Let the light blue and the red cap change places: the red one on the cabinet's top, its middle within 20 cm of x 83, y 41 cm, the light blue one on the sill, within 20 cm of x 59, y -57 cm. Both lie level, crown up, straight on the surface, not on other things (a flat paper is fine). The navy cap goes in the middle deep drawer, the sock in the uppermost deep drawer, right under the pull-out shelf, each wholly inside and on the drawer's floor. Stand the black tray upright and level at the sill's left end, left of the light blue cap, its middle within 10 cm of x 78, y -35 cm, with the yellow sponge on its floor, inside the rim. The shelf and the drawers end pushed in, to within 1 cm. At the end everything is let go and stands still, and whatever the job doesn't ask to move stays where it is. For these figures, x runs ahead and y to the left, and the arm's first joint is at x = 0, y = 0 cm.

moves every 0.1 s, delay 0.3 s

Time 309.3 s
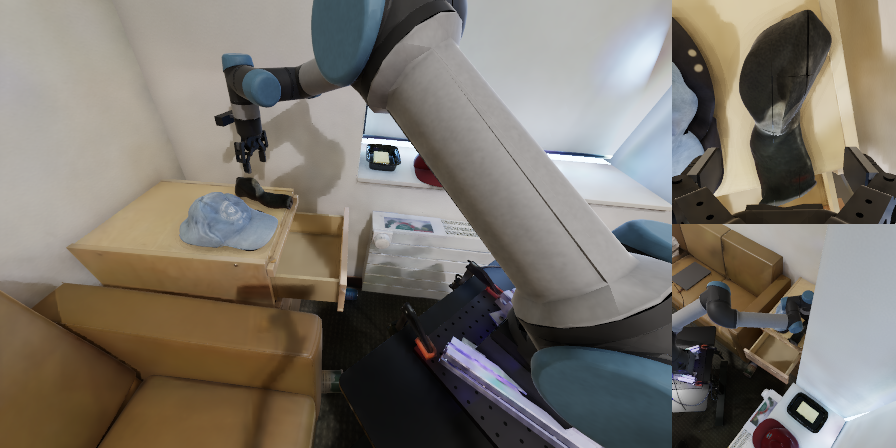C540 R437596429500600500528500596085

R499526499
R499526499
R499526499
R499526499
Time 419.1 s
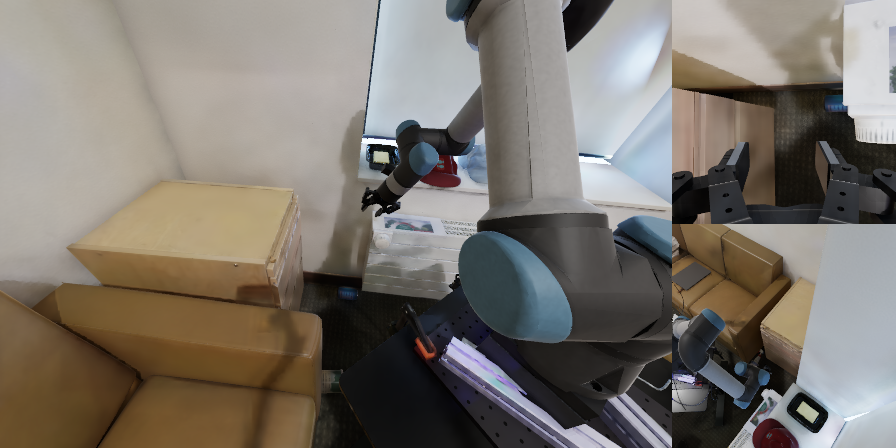C540 R538628421467588533593537494047

R550455535505502490508
R551453538505502491509
R555449543505502491505
R559446549505502492506
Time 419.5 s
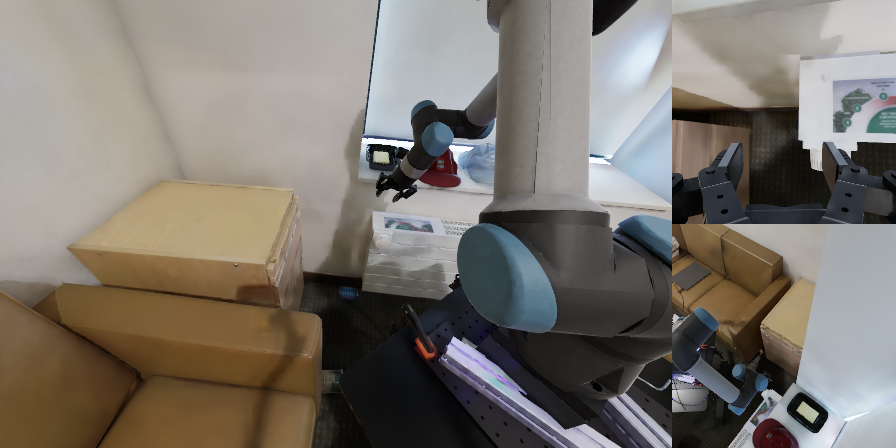C540 R553616430477589539596527494057

R546456539504501494506
R547456541504501494505
R548454543504501493506
R553450548504501493505
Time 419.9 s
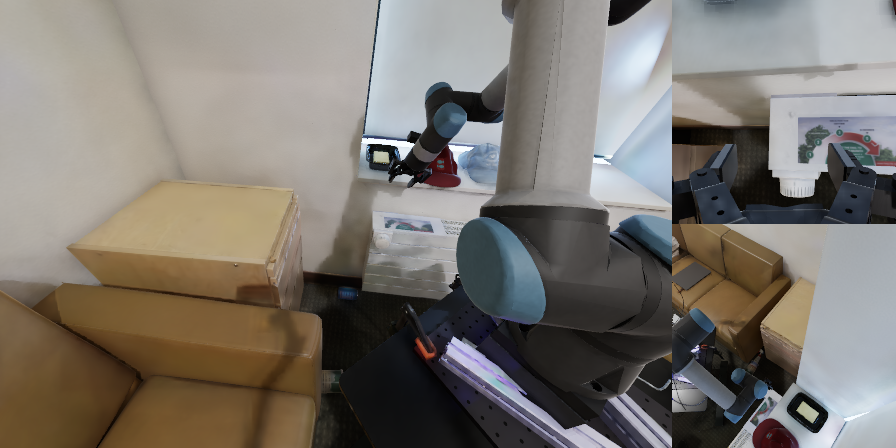C540 R565605439484589542598520493064

R557446552504502492507
R545457541503501494507
R546458541503501494505
R547458542503501494507
